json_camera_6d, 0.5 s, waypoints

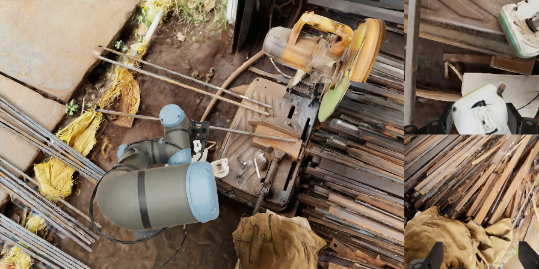R 334 444 709, 44 18 88, 35 87 -35, 88. L -30 43 1318, 23 34 91, -13 94 -32, 64. Camera 1420, 0 -37 -93
{"right": {"position": [0.334, 0.444, 0.709], "rotation": [0.826, -0.465, -0.318, 0.354, 0.867, -0.349], "gripper": 0.088}, "left": {"position": [-0.030, 0.043, 1.318], "rotation": [0.965, 0.041, -0.259, -0.127, 0.938, -0.323], "gripper": 0.064}}

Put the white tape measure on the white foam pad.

{"right": {"position": [0.334, 0.444, 0.709], "rotation": [0.826, -0.465, -0.318, 0.354, 0.867, -0.349], "gripper": 0.088}, "left": {"position": [-0.118, 0.067, 1.386], "rotation": [0.753, 0.482, -0.448, -0.609, 0.769, -0.196], "gripper": 0.024}}
